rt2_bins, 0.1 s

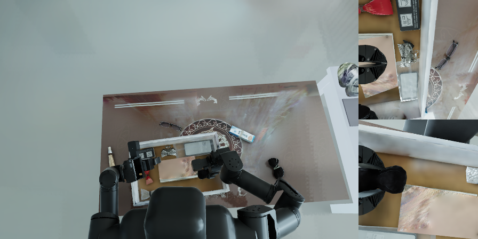R 266 -160 112, -20 17 -96, 96 24 -16, 36. L 334 97 167, 34 -47 -81, 0 -86 50, 0. Camera 78 -20 1470, 34 0 -94, -4 -100 -1

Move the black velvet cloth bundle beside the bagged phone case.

0 128 128 128 128 128 128 175 128 128 128 128 128 128 255
